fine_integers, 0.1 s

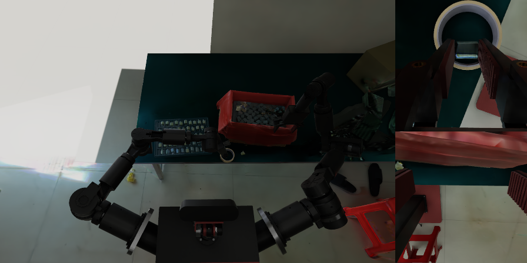R 452 -437 240, 2 0 -100, -1 -100 0, 86. L 404 -138 64, 11 -29 -95, -94 -35 0, 25. Camera -127 37 1301, 48 -1 -88, -1 -100 1
45164,-43681,24028,-31366,167,-294,8560,40421,-13848,6359,24108,-16774,3815,2508

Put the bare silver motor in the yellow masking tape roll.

45171,-43687,24027,-31368,175,-297,8560,40415,-14127,6173,24077,-16801,3830,1967
